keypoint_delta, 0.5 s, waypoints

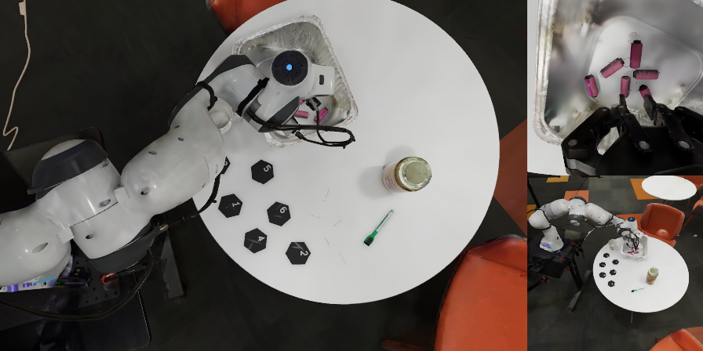R 96 1114 327, 14 98 14, -68 -1 73, 34. Camera 1207, 0 100 9, 100 0 0

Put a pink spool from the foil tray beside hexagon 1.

R507510500496500499505501494
